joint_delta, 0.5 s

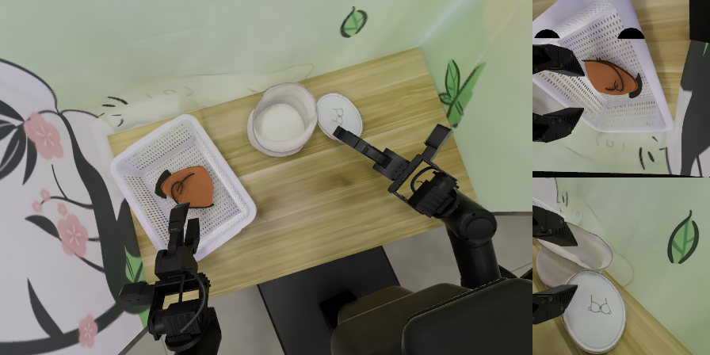R joints 30 -5 -4 -145 -80 34 -35, 400 -120 132, 83 36 -43, -18 -57 -81, 63. L joints 44 28 32 -152 138 -4 58, 354 315 147, 70 -23 -67, 68 -4 73, 54. Camera 284 142 839, 12 -5 -99, -38 -93 0

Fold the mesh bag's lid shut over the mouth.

R557483585532529344520523 L500499499500498499500501
